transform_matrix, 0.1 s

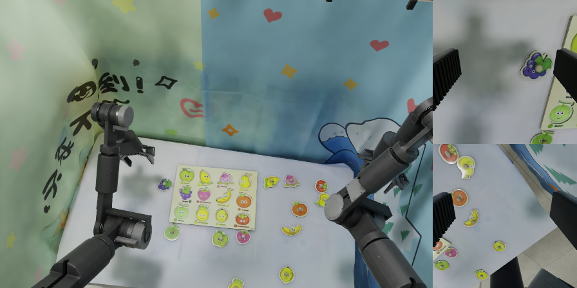R 463 -395 306, -6 -2 -100, -69 -72 6, 74. L 575 318 97, 4 -19 -98, 9 -98 19, 74. Camera -11 32 1316, 49 2 -87, 7 -100 1
right matrix: 0.721 -0.690 -0.064 0.463 -0.692 -0.721 -0.016 -0.395 -0.035 0.056 -0.998 0.306; gripper: 0.074
left matrix: 0.995 0.095 0.036 0.575 0.100 -0.977 -0.190 0.318 0.017 0.193 -0.981 0.097; gripper: 0.074

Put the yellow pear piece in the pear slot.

right matrix: 0.721 -0.690 -0.065 0.463 -0.692 -0.722 -0.016 -0.395 -0.036 0.057 -0.998 0.306
left matrix: 0.993 -0.119 0.022 0.600 -0.104 -0.932 -0.346 0.253 0.062 0.341 -0.938 0.069
